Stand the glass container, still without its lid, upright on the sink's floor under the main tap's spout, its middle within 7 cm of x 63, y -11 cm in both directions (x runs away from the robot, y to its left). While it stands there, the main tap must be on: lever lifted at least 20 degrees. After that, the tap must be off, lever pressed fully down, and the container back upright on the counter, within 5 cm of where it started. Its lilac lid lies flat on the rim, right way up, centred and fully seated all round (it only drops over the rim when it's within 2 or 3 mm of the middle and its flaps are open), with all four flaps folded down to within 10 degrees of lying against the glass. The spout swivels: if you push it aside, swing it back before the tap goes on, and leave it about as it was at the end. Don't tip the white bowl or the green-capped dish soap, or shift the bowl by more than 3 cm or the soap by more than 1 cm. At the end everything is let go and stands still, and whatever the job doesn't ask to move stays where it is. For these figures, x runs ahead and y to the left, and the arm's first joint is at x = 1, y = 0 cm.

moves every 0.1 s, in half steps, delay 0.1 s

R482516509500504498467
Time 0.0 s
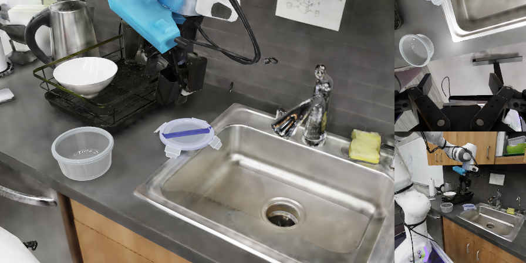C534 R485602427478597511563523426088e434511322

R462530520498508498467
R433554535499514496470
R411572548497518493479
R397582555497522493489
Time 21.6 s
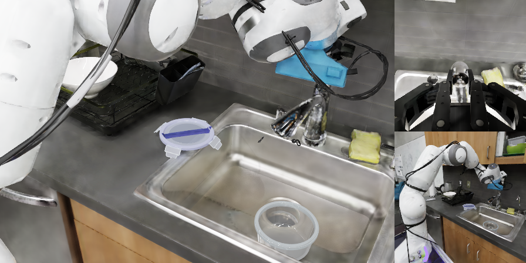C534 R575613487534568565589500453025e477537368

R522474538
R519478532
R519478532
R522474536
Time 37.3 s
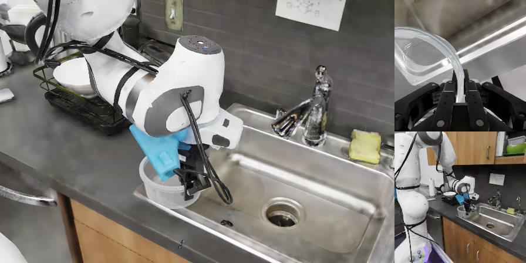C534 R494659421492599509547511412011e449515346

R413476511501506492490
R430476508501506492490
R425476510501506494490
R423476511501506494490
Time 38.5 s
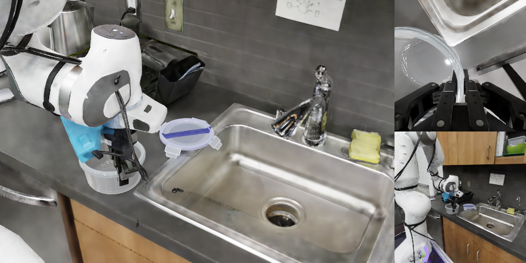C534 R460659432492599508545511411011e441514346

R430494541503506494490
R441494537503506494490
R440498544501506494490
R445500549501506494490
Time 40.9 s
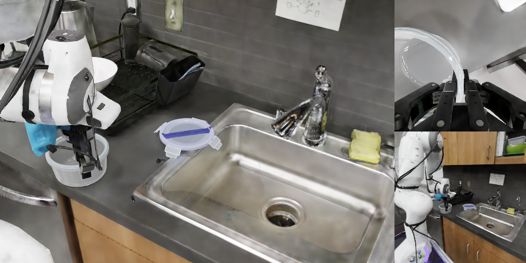C534 R437666445494599509543510410011e443519360

R502496502
R502496502
R502496502
hold
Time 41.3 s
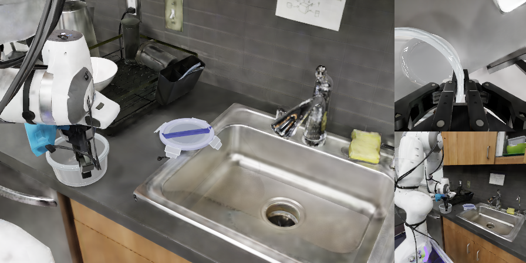C534 R437666446495599509542510410011e442519360

hold
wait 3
R500498498500500498533
R500498498500500498533
R498498498500500500532
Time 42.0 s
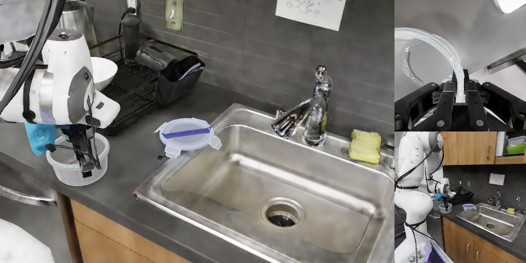C534 R437666446495599510542511410016e442519360

R499502492498500500524
R501472484496500499515
R503442480496500501506
R528416491496492499526
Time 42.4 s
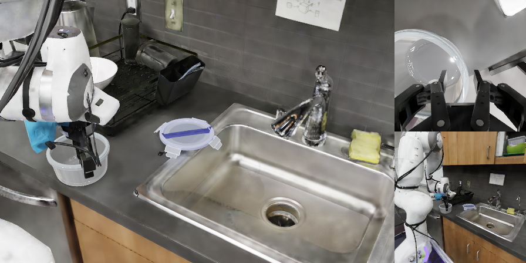C534 R437664448496599511542511410045e442518358

R551400501494482499527
R585424523492468499524
R613456542490458498515
R630490557490452500506
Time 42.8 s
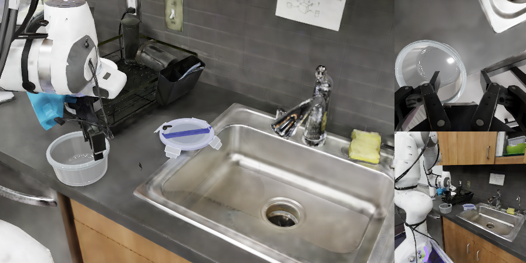C534 R445650450498599510550510414069e440515351

R637512566488450500500
R637528574488446500500
R634536580486444500500
R624560584486442500500
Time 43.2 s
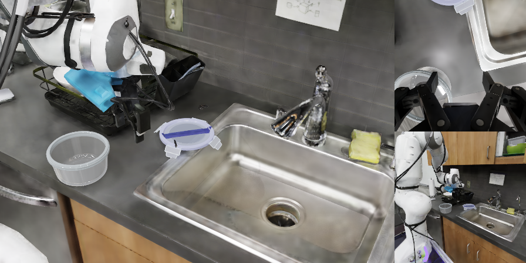C534 R465647458500600508568506427072e446518356

R615580585486440500500
R586604576487444502500
R562620563487448502500
R535598543489464504500
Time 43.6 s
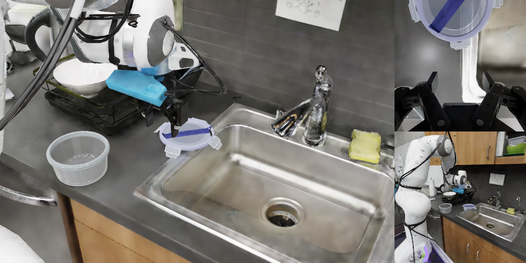C534 R481654469502600504585500447072e455526368

R518568525491476505500
R510538514495486505500
R507518505495490503500
R506510501495492503500
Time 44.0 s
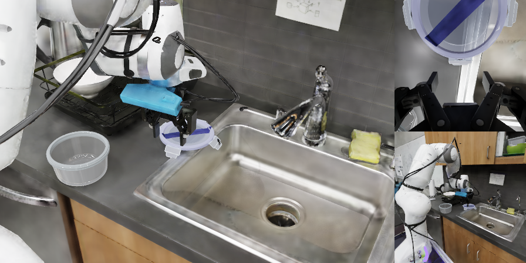C534 R484663473501600502590500456072e460533375

R503512496495494503500
R503514496495494503500
R501516496
R500512498
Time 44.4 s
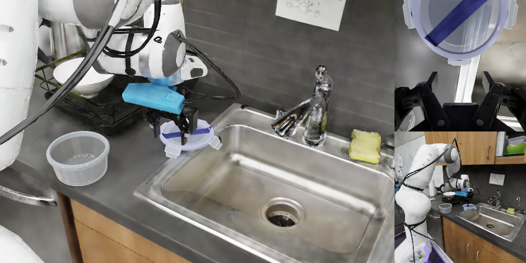C534 R484663473501600500591499458072e460533376

R500506500
hold
R498496502
R498496500
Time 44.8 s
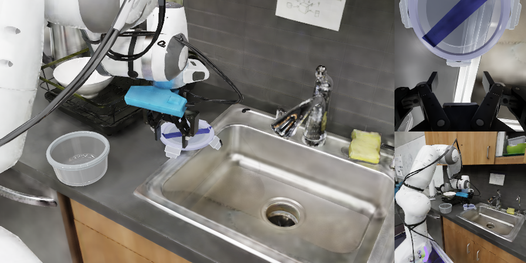C534 R485665473500600499591500459072e461534377

R498496500
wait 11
R500518500
R502534500
R502542502
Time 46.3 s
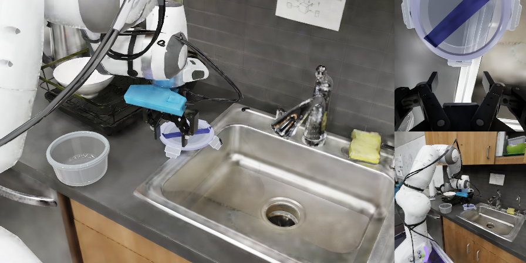C534 R484665474500600499591500459072e461534377

R503550507
R504550513
R506546521
R507542528504502499500
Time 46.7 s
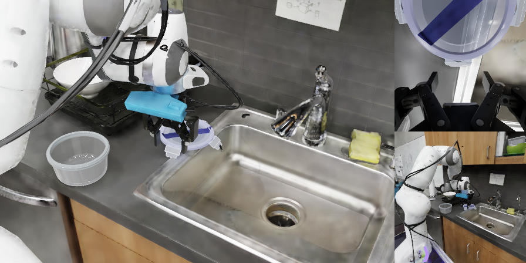C534 R484669472499600497591500460072e462536378

R507532528507502497500
R509526532507502497500
R508522534507502497500
R510518538505504497500
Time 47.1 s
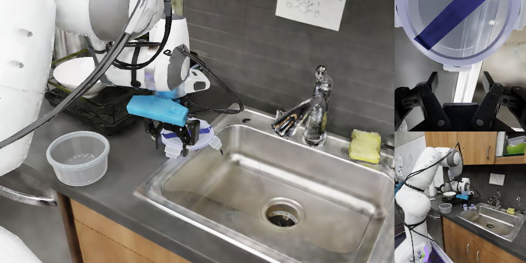C534 R485671473499600498591500460072e463538379

R510518538
R507520532
R504520525
R503520519502502498460
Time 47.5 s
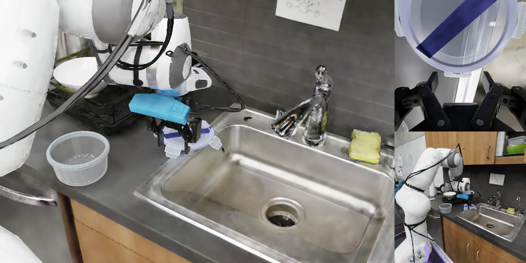C534 R486671476499600499591500459072e464539380

R501518516502502498460
R502518514502502498460
R502516514502502498460
R502516514502502498460
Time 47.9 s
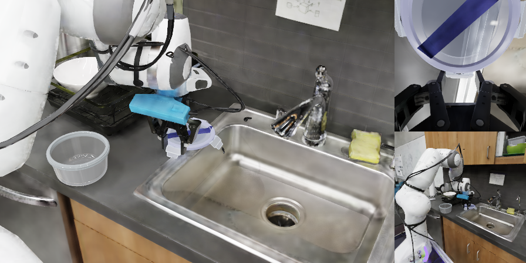C534 R486672476499600499591500459046e464539381

R502514513502502498460
R502514511502500498460
R501514508502500500460
R501514508
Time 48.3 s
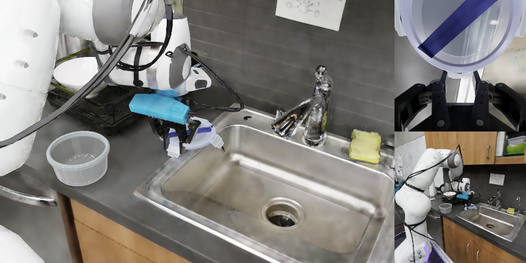C534 R486672477500600499591500458041e463540381

R501514506
R501512506
R501512506
R501512506
R501512506
R499512506
R499512504
R499512504
R499512504
R499512504
R499512504
R506486489
R511462473
R515424450
R516386428
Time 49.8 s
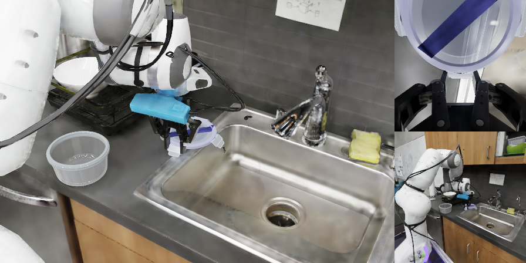C534 R487671477500600499591499458041e463539381

R497364398500502502490
R491386401
R471388387497506504490
R442418391499510506490
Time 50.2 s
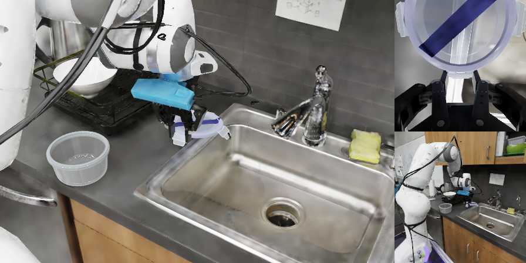C534 R490658471502600500590498456041e460531372

R419438391499514506490
R409454391499520506490
R426466412499518504490
R427472418500520502490
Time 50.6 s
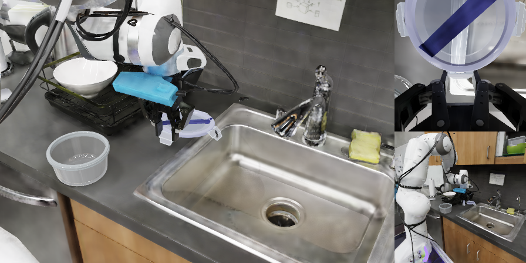C534 R482650460501600499587499450041e454522363

R424474422502522502490
R414476420504524503490
R428478433504518501490
R427478431504520501490
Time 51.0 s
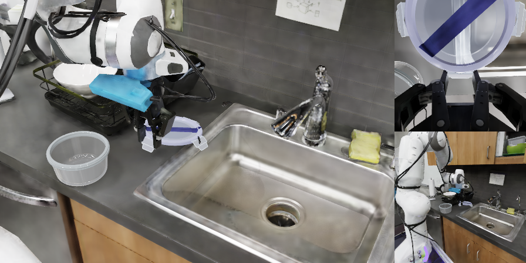C534 R473649452500600498582498442041e448518356

R423476428504522501490
R416478423506526501490
R430478433506520501490
R425478440504520499490
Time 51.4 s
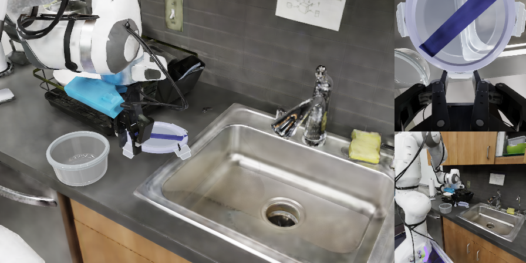C534 R463648445500600498576499435041e443515350

R420478448504522499490
R407480454504524499490
R424484461504520501490
R421484474504516501490
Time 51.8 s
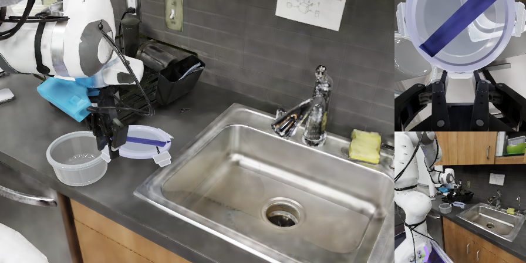C534 R451647440500600498569498428041e438513345

R421486486504516501490
R411488497504516501490
R428490496504512501490
R424490505504512501490
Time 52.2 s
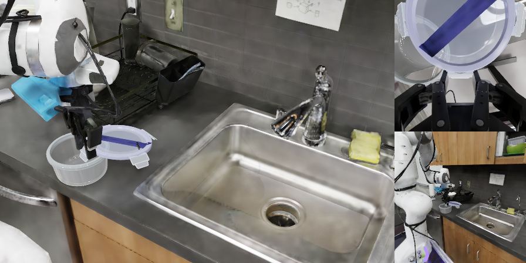C534 R440646440501600498564498423041e435513343

R425490513504514501490
R415490524502514502490
R432492521502510502490
R431496523500510502490
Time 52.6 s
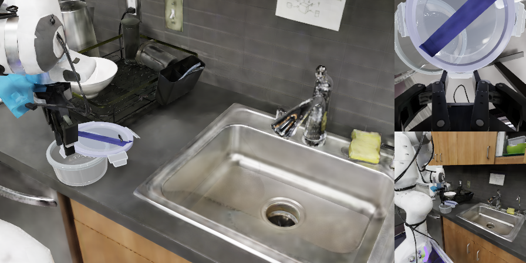C534 R428645442500600500560500420041e434513344

R437500522500510500490
R439500522498510500490
R442500518498508500490
R453500514498506500490
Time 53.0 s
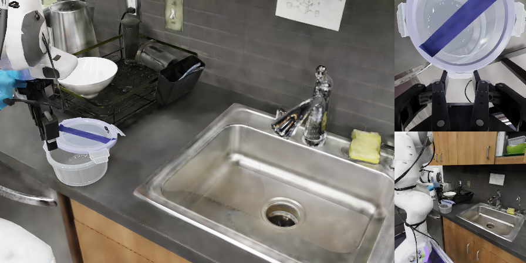C534 R419645446499600501556501417041e434514347

R468508507
R479512503
R486516500
R488516500
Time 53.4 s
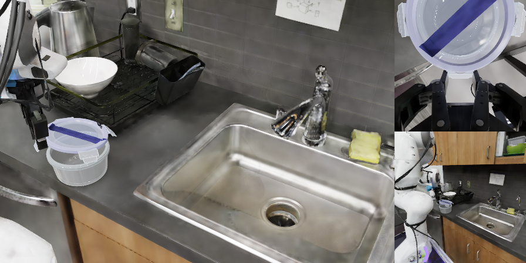C534 R414646448499600500554501416041e434515351

R488516500
R487514502500502498490
R487514502
R489508502
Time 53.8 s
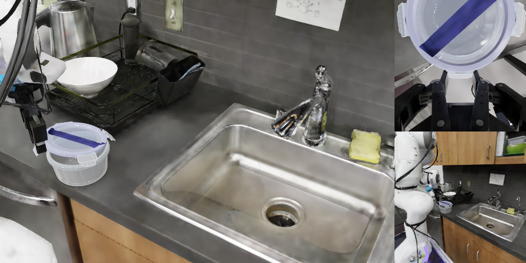C534 R413649448500600499554499416041e435516354

R492504501
R494498499
R496496497
R496494497
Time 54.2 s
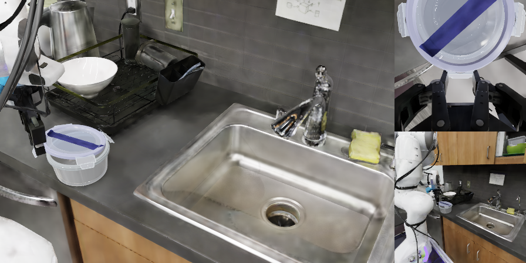C534 R412651449500600499553499415041e435517355

R496496497
R498496498
R501496496
R503496496
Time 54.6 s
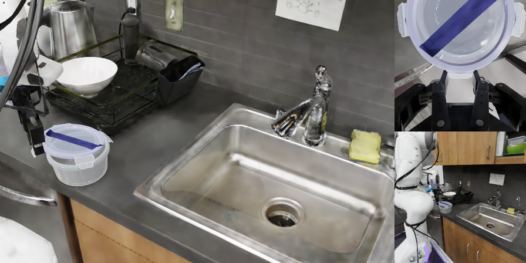C534 R411650449500600499553499415041e435517355

R505496497
R505496497
R505496497
R505496497
R505498495
R505500495
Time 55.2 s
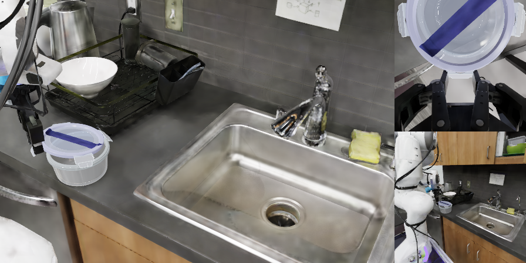C534 R411650449500600500553500415041e435517355

R503502494
R503502496
hold
hold
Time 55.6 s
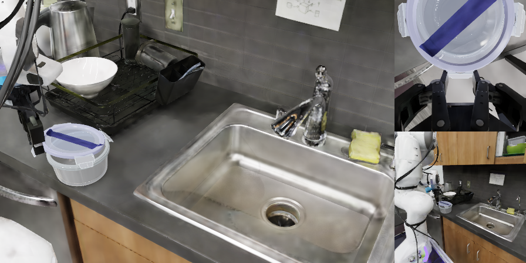C534 R411650449500600500553499415041e435516355

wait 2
R500520500505500493490
R500536500511500486490
R498540500509500485490
R490540498506500491490
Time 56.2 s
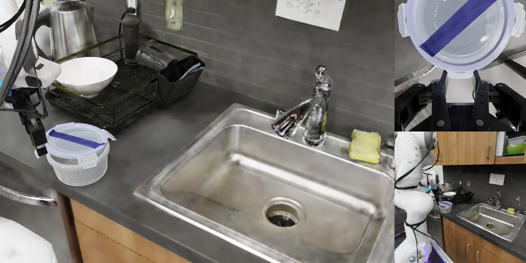C534 R413651449506600503553500415041e435516355

R487534502
R489530506
R493528507
R493528507
